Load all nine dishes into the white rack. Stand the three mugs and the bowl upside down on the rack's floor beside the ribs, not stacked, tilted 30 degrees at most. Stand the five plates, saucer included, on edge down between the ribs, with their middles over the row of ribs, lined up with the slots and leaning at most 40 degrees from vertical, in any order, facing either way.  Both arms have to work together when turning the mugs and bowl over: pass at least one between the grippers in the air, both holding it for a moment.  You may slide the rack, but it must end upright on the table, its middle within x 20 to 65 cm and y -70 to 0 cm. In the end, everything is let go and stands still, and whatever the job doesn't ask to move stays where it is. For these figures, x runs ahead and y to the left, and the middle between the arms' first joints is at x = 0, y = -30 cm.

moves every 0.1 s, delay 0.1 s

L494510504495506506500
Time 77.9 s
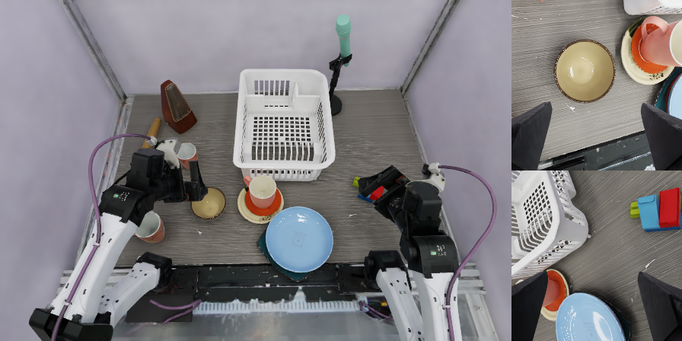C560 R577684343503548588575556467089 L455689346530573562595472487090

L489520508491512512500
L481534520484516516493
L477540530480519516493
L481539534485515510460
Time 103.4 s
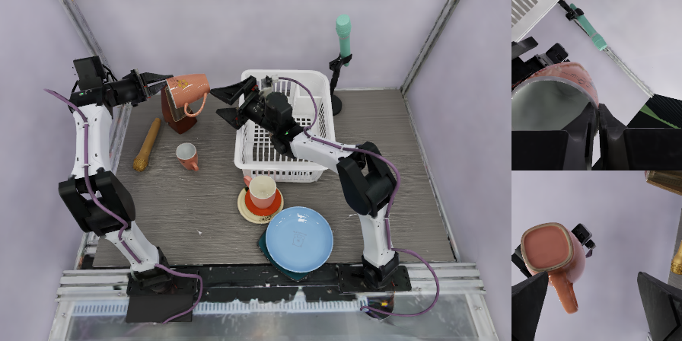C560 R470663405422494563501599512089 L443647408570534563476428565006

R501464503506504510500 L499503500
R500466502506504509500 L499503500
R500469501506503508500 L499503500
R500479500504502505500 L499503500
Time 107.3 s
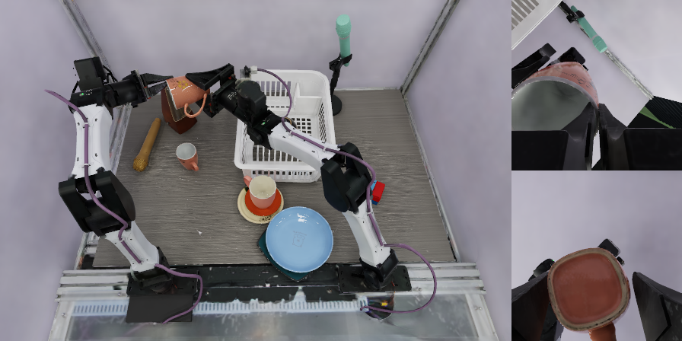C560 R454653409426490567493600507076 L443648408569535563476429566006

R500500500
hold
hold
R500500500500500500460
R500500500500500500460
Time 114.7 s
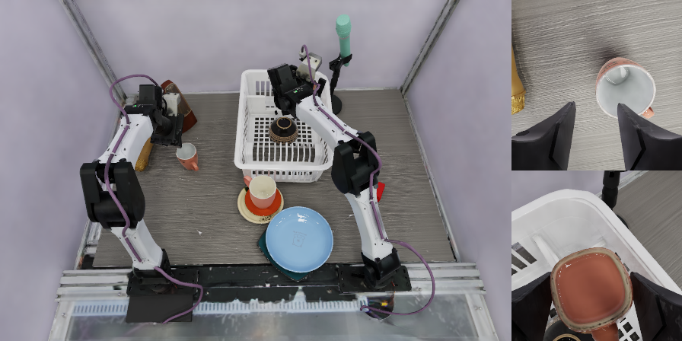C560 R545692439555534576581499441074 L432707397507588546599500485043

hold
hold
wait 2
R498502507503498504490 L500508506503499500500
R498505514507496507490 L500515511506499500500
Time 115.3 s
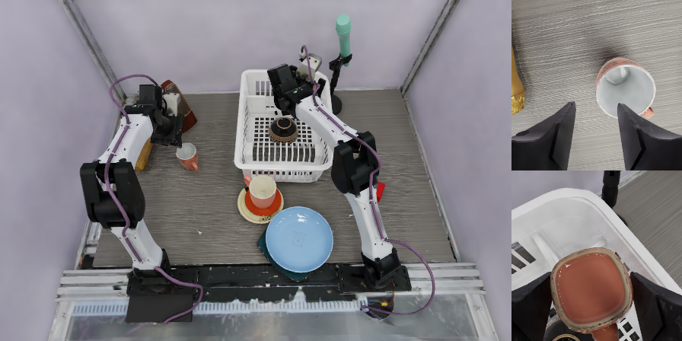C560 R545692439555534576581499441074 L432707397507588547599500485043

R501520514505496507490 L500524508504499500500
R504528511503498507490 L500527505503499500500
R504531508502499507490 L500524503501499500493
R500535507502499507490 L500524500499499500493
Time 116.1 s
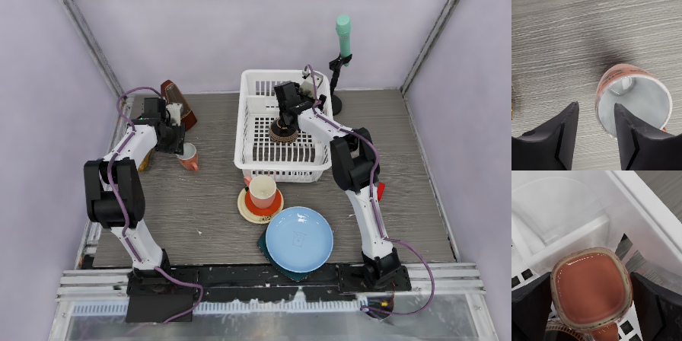C560 R548715441552540575583499444074 L432717397507587549599500485037

R498509504502501505490 L500509500
R498502504503501504490 L500509500
R499501503503501504490 L500509499497499500464
R499501503503501504490 L500508499498499500464
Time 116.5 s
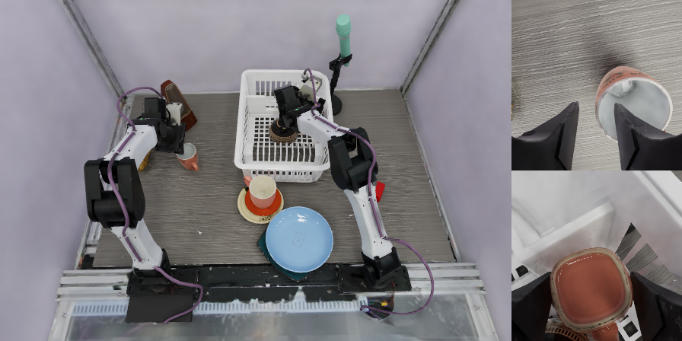C560 R547718442551541575583499444074 L432718397507587548599500486025

R499501503503501504490 L500504499498500500476
R499501503503501504490 L500502499
R499501503503501503490 L500502499
R500500503502501503490 L500502499
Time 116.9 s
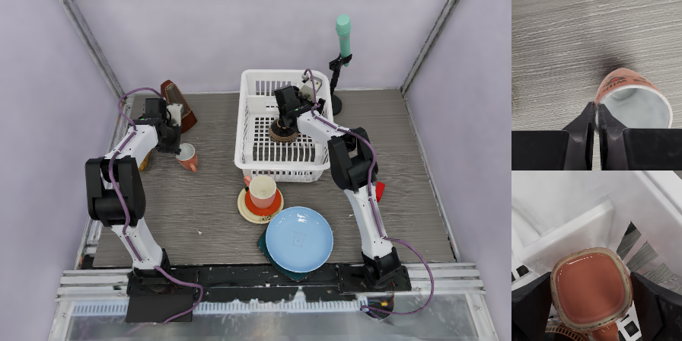C560 R547718442551541576583501444074 L432718397507587548599500486005

R500500502501501502514 L500502499
R500500502501500502509 L500502499
R499500502501500501509 L500502499
R499502499 L500502499
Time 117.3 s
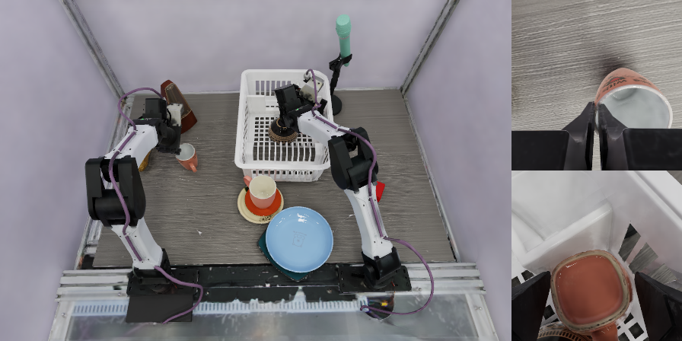C560 R547717443551540576582506442083 L432718397507587548599500486005

R498505495496499498500 L500502499
R498505495496498498500 L500502499
R498505495496498498500 L500502498
R498504495496499498500 L500502498
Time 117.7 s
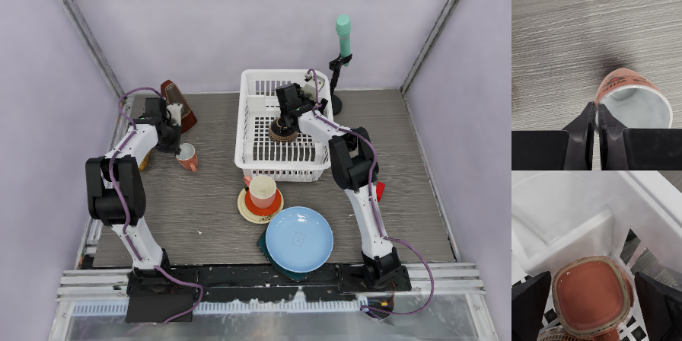C560 R548717444551540577581507442083 L432718397507588548599500486005

R499504495496499498500 L500502499
R500503497497499498500 L500502498
hold
hold
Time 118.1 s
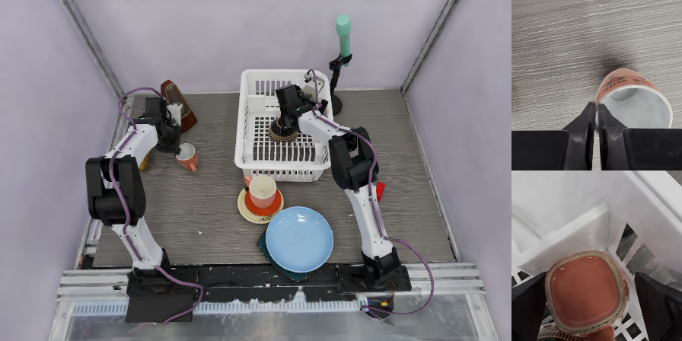C560 R548718442551541575582504442083 L432718397507588548599500486005

L500501499
L500501499
L500501499
L500501499
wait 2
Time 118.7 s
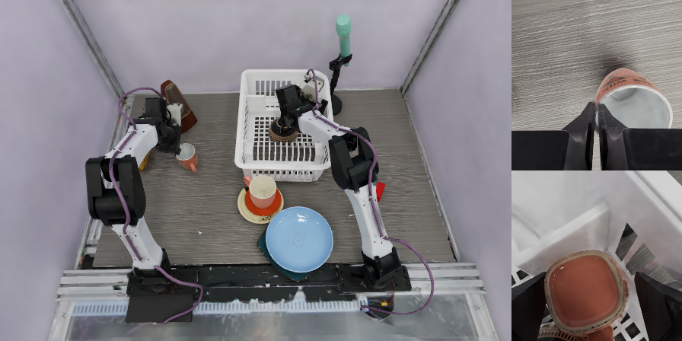C560 R548718442551542575582503443083 L432718397507588548599500486005

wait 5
R502489496498500499500 L500491492497500500496
R504481492495500497500 L500482486494500500496
R497467489493497501500 L503463491499506501496
R490454487492494505500 L507445499505511502496
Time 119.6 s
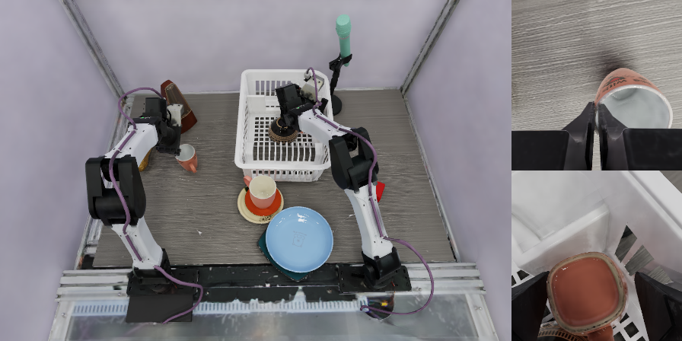C560 R548716442551543575582501443083 L432719394507591542599499486005

R476440478490486515500 L520420509522525504496
R466428468489480524500 L532400515537536504496
R460418455488475532500 L543391508547544506496
R457412448489473538500 L548391501552548507496
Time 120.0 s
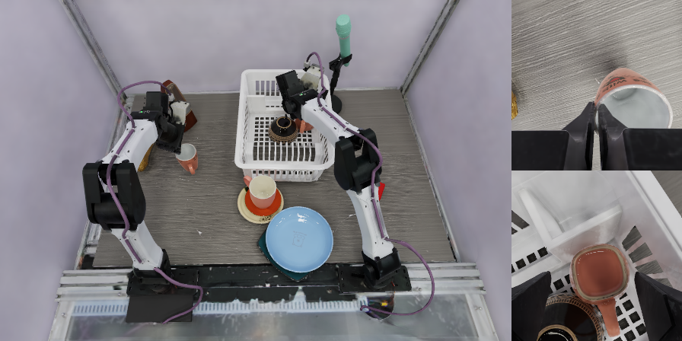C560 R542706439536555575588505454083 L437708393513588546594504466005

R458419441488472540500 L548402496554548509496
R459430437486472541500 L548412495554547510496
R463439434483472541500 L547416494556544511496
R464442433482472541500 L548413493560543511496
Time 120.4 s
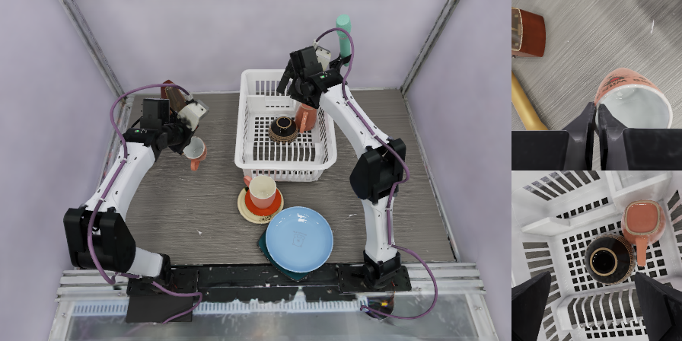C560 R528680423488568572590538479083 L451689387537566566566532431005

R464440429482471541504 L548407489564541511496
R464436425483470541500 L547402486568539511496
R465432423484469540505 L546399481571537510496
R467429422485468540500 L545397477573535509496
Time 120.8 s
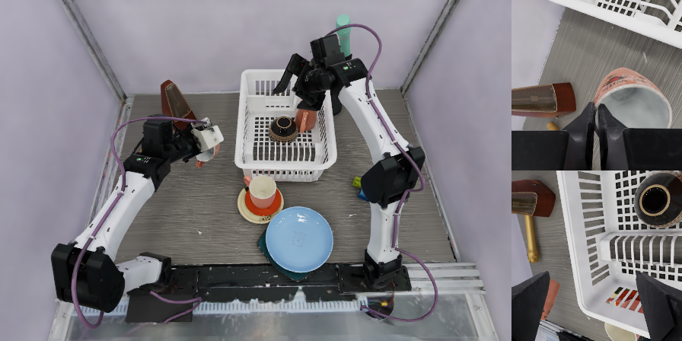C560 R520669409453569555578562490086 L463679382556545570536562431005

R470431423487467538500 L544397471575532508496
R473435424488466535500 L543396465576530507496
R476443430491469529500 L541399458576527504496
R479451437493471525500 L537401452575525502496
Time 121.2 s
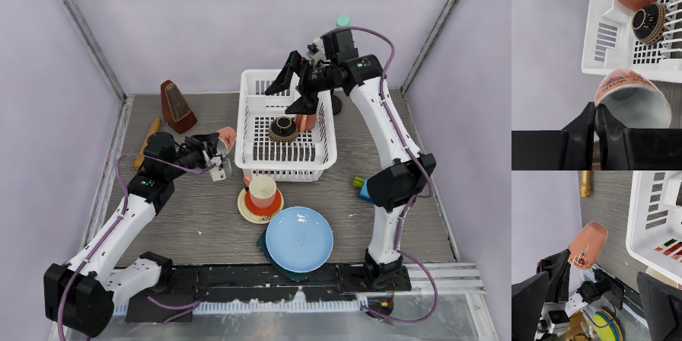C560 R511653391418551527553584501088 L478665374578515560507594467005

R484461449495477518500 L531410453568521499496
R489466458498482514500 L526417454561518496496
R493473467500487510500 L518428461549513494496
R496482475500491507500 L511438468539509493496
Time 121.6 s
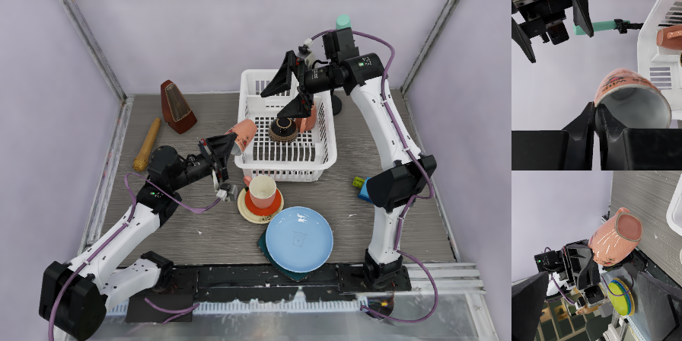C560 R507646383410542513543590504088 L489657366589498545500600503005

R499486481499494505500 L503447477529505493496
R500487483500495504500 L497453483523502493496
R500488483500495504500 L494457486520500493496
R500488484500496504500 L493458487518499493496
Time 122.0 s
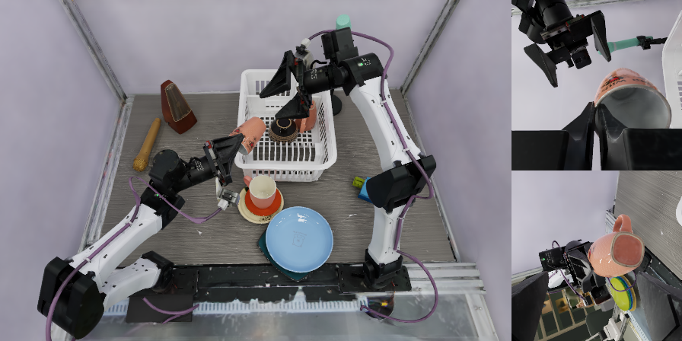C560 R506645381409539510540592506088 L492653362592492538501598517005

R500489485500496503500 L493458488518499492496
R500492488500497502500 L493459488517499492496
R500496493 L492460489516499492496
R500502498 L493466490514499494496
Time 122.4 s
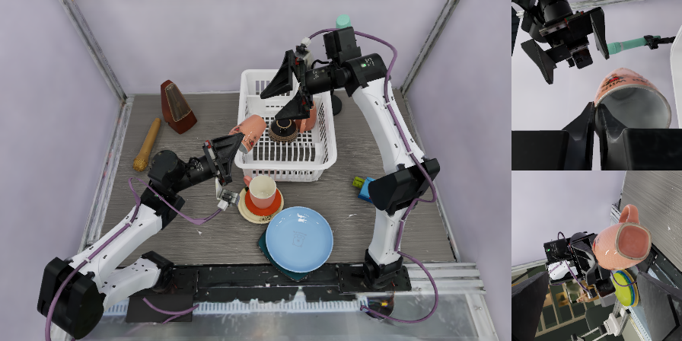C560 R506641377407536507537593508088 L492649361592488537503597524005

R500504501 L495475493510500495496
R500504502 L497485497506500497496
R500504502 L499493500
R500503502 L501498501
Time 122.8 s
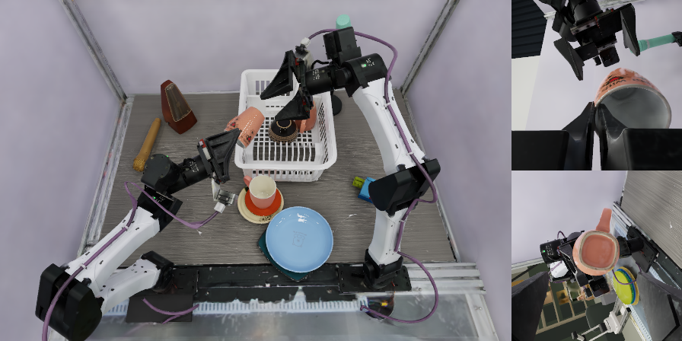C560 R506641377407536506537593508088 L491643358591480535507594533005

R500503503 L501501502
R500503503 L501502502
R500503503 L500502502
R500502503
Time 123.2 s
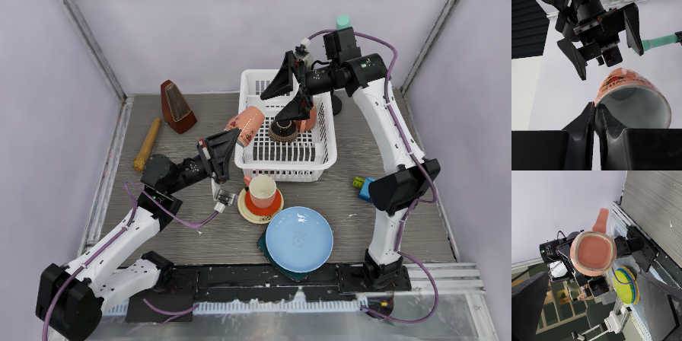C560 R507641377407536506537593507088 L491642358591480535508594533005

R500502503
R500502503
R494499506503501503500
R489496509506502506500
R483499506505502508500
R480495498505501509500
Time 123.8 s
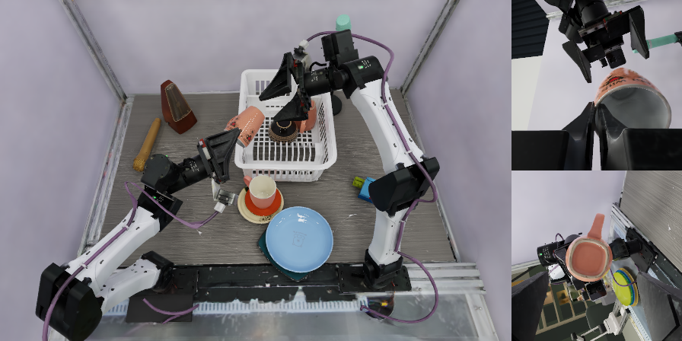C560 R505646379407535506536593506088 L491642358591480535508594533005

R480491493506501509500
R482489493506502508500
R480491493505503506500
R477493493504503505500
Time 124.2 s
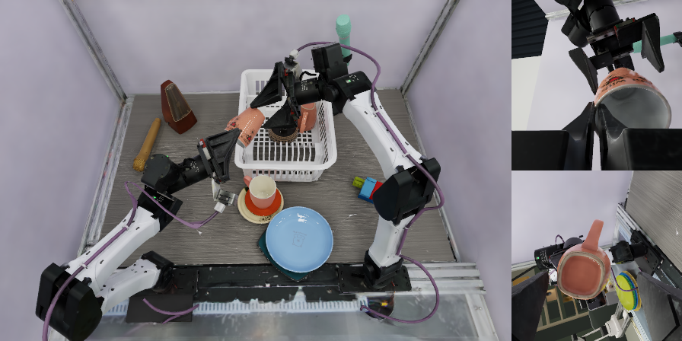C560 R499648376405531505531595507088 L491643358592481535507594533005

R477496491503502503500
R479496489502501502500
R487493494502502502500
R495490498503503502500 L500498500
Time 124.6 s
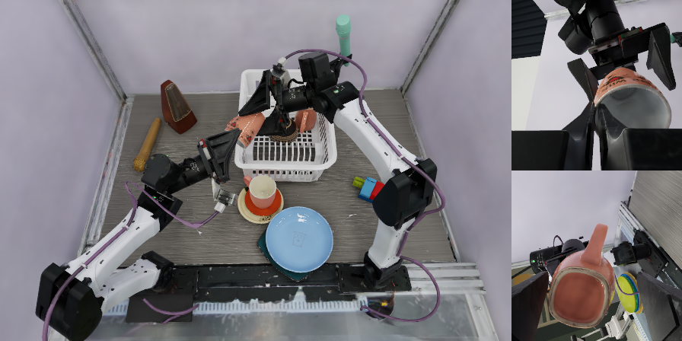C560 R492650372405530503530595507088 L491643358592481535507594532005

R500489501503504502489
R501488502503504502489
R501488501503503502491
R501489501502503502500
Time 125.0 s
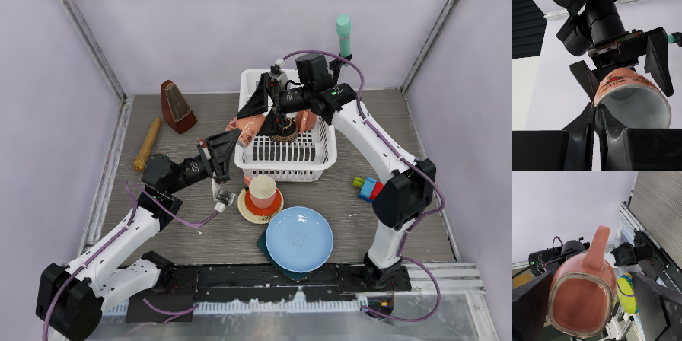C560 R491650372405530504530595508078 L491643358592481535507594532005

R501490500502503502500
R501493500
R500497501501501501492
R499500502500500500492
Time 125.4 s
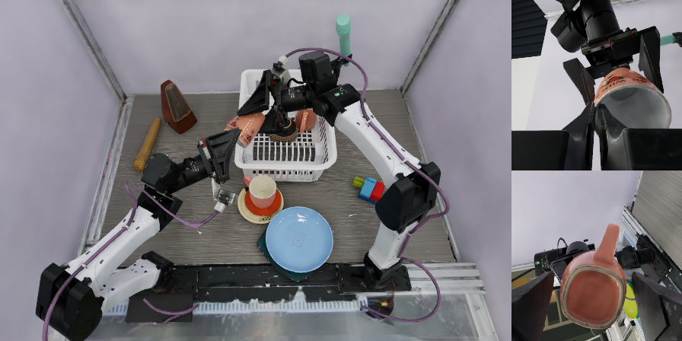C560 R492647371404528507529595509077 L491643358592481535507594532005

R499503502499500499494
R499504501
R499503501
R499503501
R499503501499499499490
R499503501499499499490
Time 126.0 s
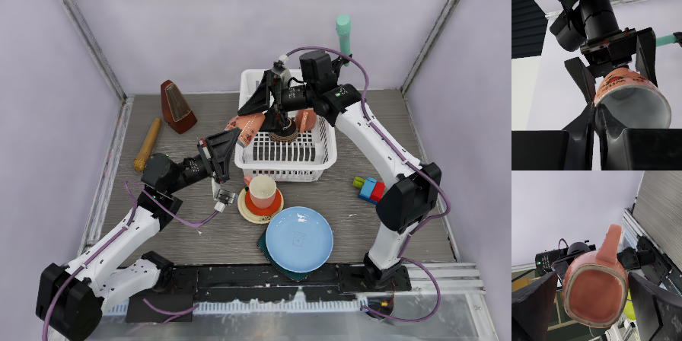C560 R492647372404528507528595509069 L491642358592481535508594533005

R499502501499499500493
hold
hold
hold
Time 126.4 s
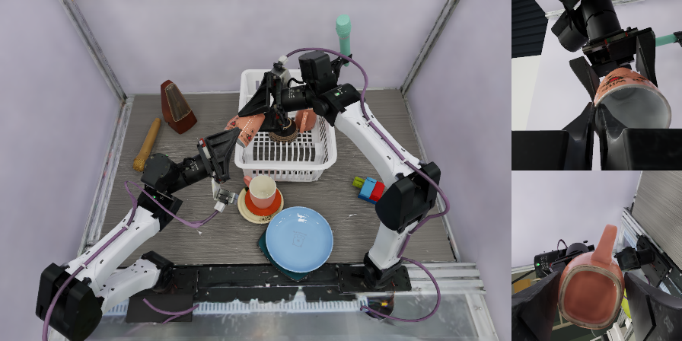C560 R492648372404529507529595508063 L491642359591480536508594532005

R500500500501499501460
R500499500501499501460
R500499499501499500460
hold
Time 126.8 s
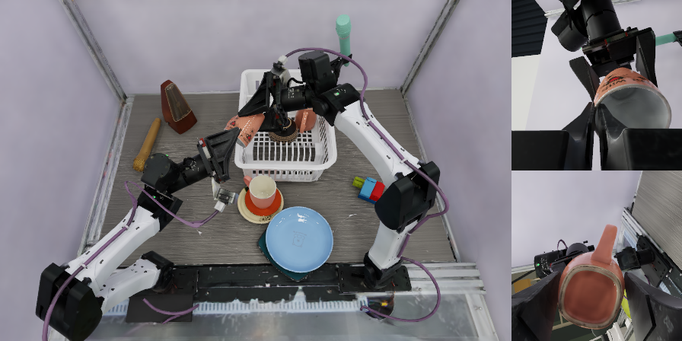C560 R491648372404529507529595508063 L491642359591480536508594532005

hold
hold
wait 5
L501501500500500500528
L501501500499500500528
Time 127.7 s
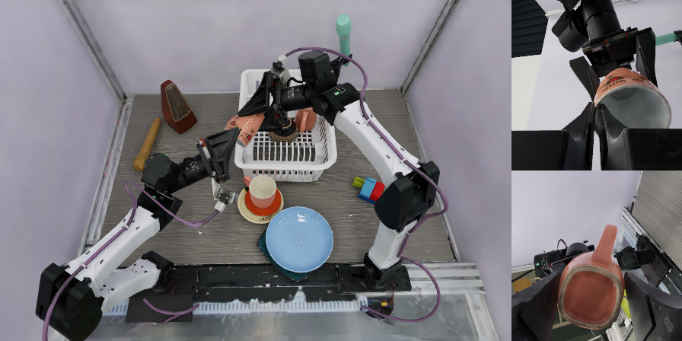C560 R491648372404529507529595509063 L491642359591480536508594533006

L500501501499500500525
L500505503
R500496500 L493513494496500502500
R500496500 L487520484494501503500
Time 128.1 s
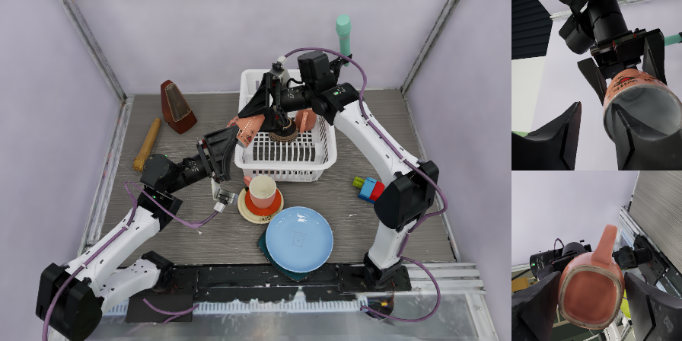C560 R492649372405530506530595509063 L491641358591479534509593535032

R500496500 L472533484486495502500
R500497501 L460548490478489502500
R504508511504503495490 L452553506467480498500
R507518521508504489490 L448558522456473495500
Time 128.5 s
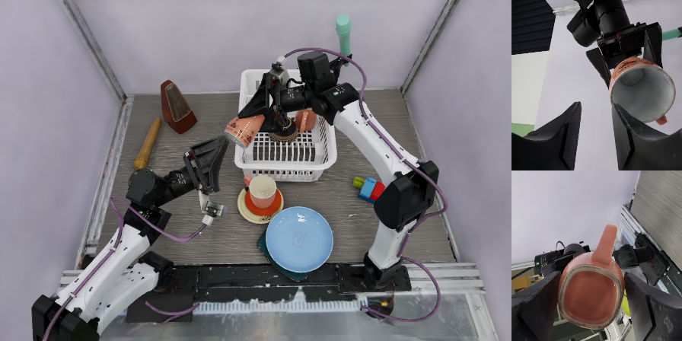C560 R491648372404529505530595509063 L482642350589478539509594534033

R510526539517505482490 L452557535447471491500
R511534552523505477490 L456561544439470489500
R517542566532504472490 L461551543438471484500
R522546573539503469490 L465542539439471480500
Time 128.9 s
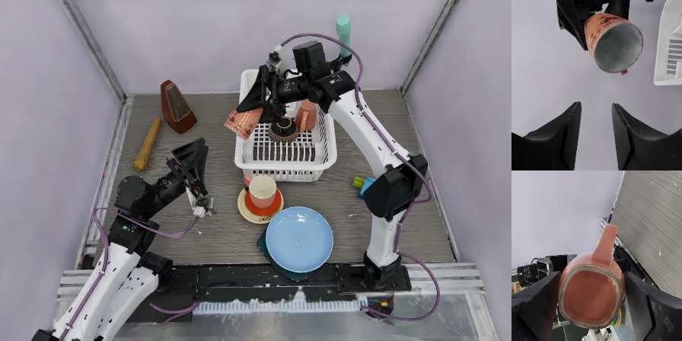C560 R491651381408538513540589524063 L469650356576490564513599499033

R525547577548500466490 L468543535439470476500
R527547579554498464490 L469545530440469473500
R527552573554493460490 L469544524442466470500
R527555568552490458490 L469541518445464469500
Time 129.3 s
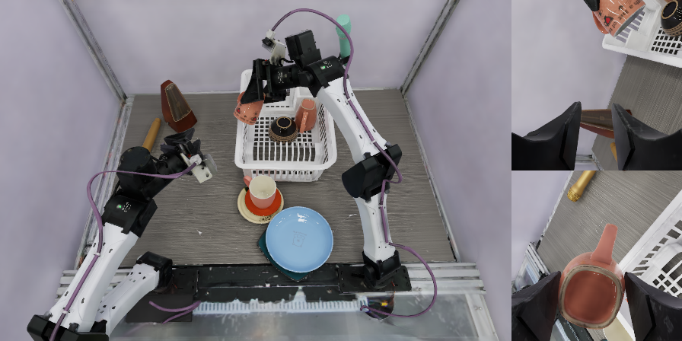C560 R494663403420551532559557557063 L462656367558514580539582457033

R516556561543490463490 L468539514449461468500
R506557555535491469490 L468538511452459468500
R499553540524493479490 L467538508456457469500
R496552525514495486490 L468535505459456470500
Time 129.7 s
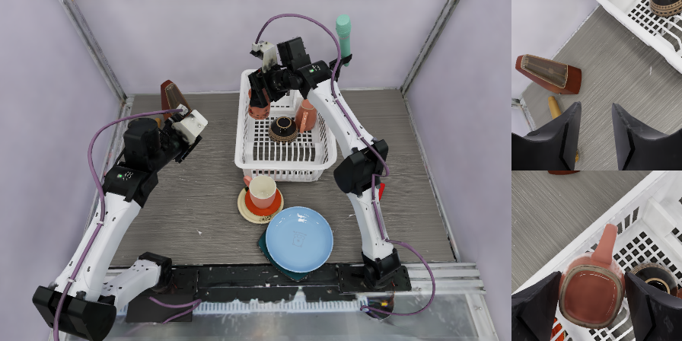C560 R499679419433559545563513576063 L455664375537539584574543447033

R500544512506498490490 L471527503467460475500
R504529507505500494490 L474524503472464479500
R504510508506501497490 L479520501479473486500
R503502507506501498490 L483516500485479490500
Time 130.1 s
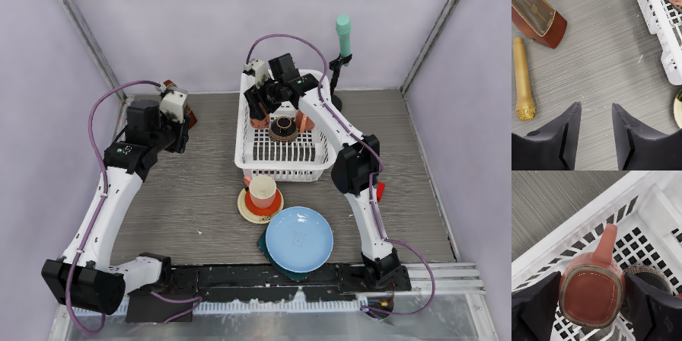C560 R498697421438566543561506579063 L448670379518559579596508472033

R503489506507501499490 L488511497490486494500
R502485507508501499490 L491507496494491497500
R503486505507501499490 L493505496495494498500
R503487504506501499490 L494504497496495499500
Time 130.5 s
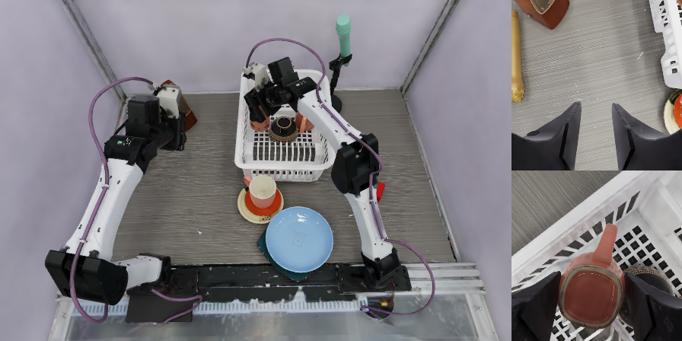C560 R498698421438566543561505579063 L446672379515562577598502480033

R503488503505501499490 L494504497497496500500
R502488501504501500490 L494505498497496500500
R501489500 L495505498497497500500
R500491499 L496504499498498500500
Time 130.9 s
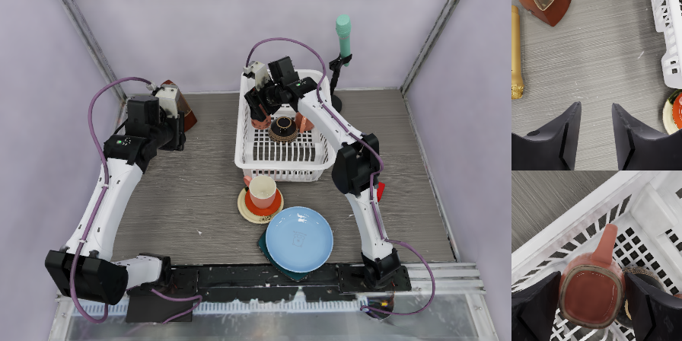C560 R499696422439564547562501579063 L445672379513563576598501483033

R499495500 L498502499
hold
R500505499
R500506499
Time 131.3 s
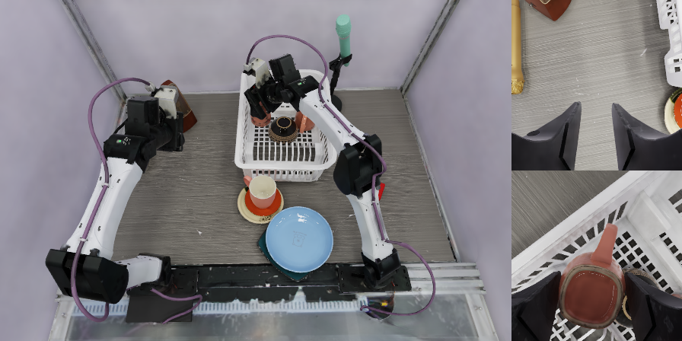C560 R499693423439563548562500579063 L445673378512565575599501484033

R500506499
R500505500
R500503500
R500503500
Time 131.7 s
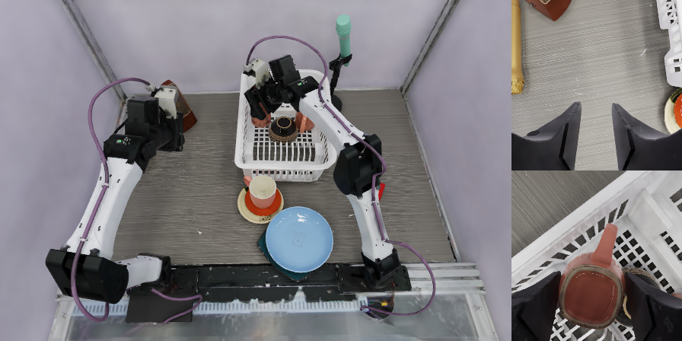C560 R499694422439563548562500579063 L445673378512565575599501484033

R500503500
R500503500
R500503500
R495508502501501501490
R490513504502502501490
R488521505504502502490
R486521506505501503490
R491532505504502503490
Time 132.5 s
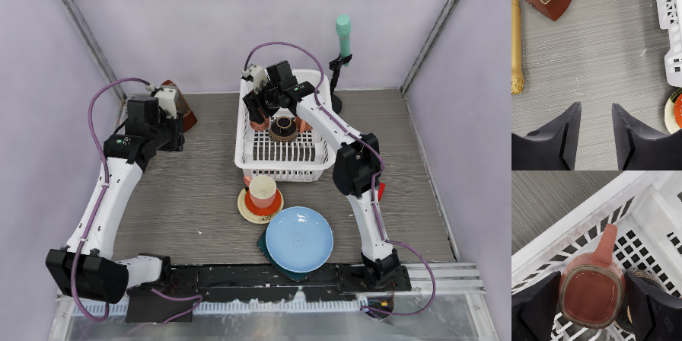C560 R497700422439564547561499579063 L445673378512565575599501484033

R497537504502502503490
R499534505502503502490
R500526505502503502490
R499518506502502502490
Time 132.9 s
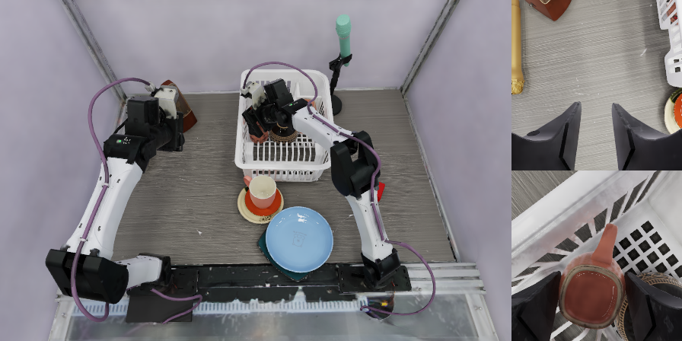C560 R497715421440565546561500579063 L445673378512565575599501484033

R500520503500502501490
R501515502
R501512502
R501511501
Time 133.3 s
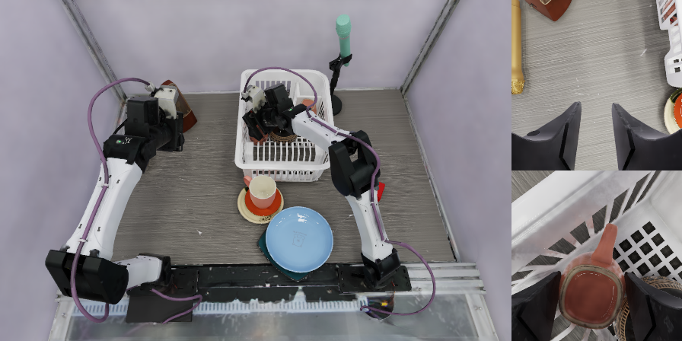C560 R496718421439563548561499579063 L445673378512564576599501484033

R501510501
R501510501498502500514
R501510501498502500509
R501509501498502500508
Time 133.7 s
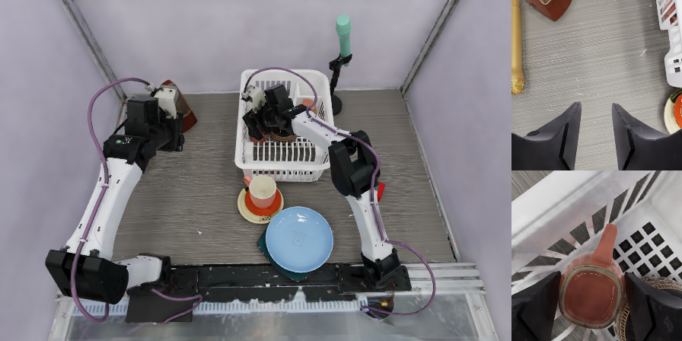C560 R496718422439562549561498579073 L445673378512564576599501484033

R502511499497502499500
R503513497496501498500
R504514497496501498500
R504513497497501498500
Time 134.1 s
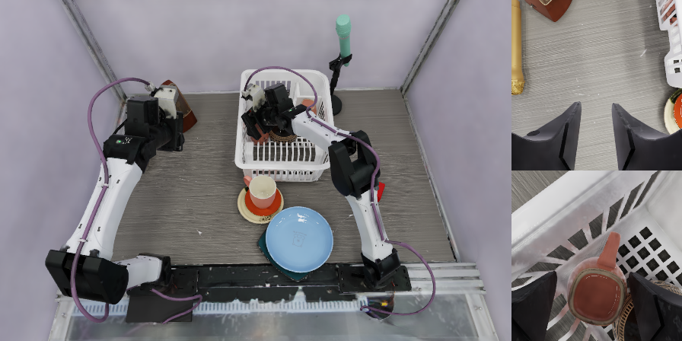C560 R496718422439561550562499578072 L445673378512564576599501484033

R503511497497500498500
R503507497
R502504498
R501501498
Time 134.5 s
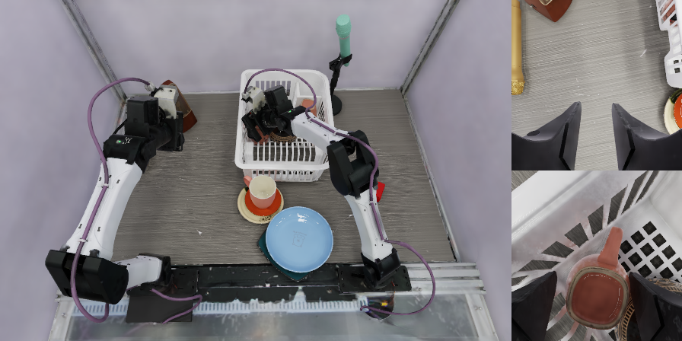C560 R496720422440563549563500578072 L445673378512564576599501484033

R500500498
R500500498
hold
hold
hold
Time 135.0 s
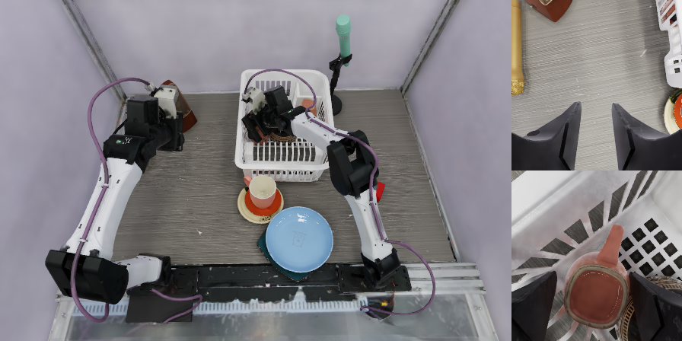C560 R496721421440564548563500578072 L445673378512564576599501484033

hold
R502490495497500499500 L512506491495505500500
R506482490494500497500 L524511482490509500500
R506460488494499499500 L545515472485517500500
R504440489495498503500 L560517465481523500500
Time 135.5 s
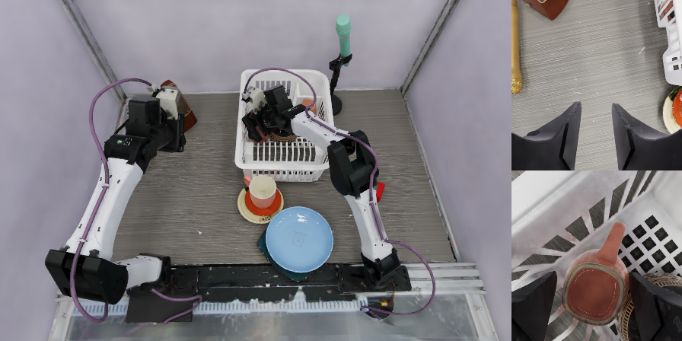C560 R497719420442567545563501578072 L449674376516567573598501478033

R500417485495500512500 L570517462480527501500
R497396482495501522500 L571519460480529502500
R494384474492504530500 L572521458481532505506
R491375469491505536500 L571520458483534507506
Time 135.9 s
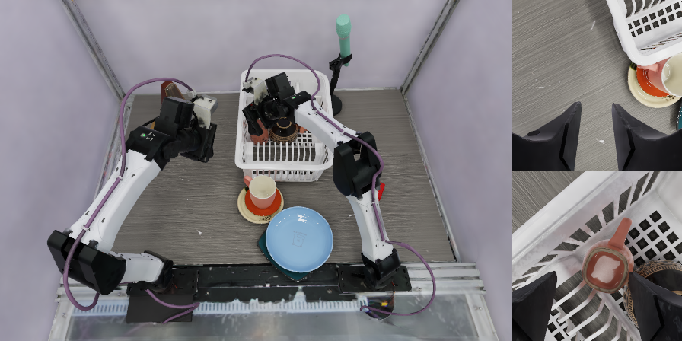C560 R497706416438567540562512577072 L469677368532575557589498454033

R488375464488504538504 L570521460488538510508
R486381460486502539500 L570523461492541511500
R486388456483499538508 L568527464497543511506
R487392455482497538506 L568530468501543510500
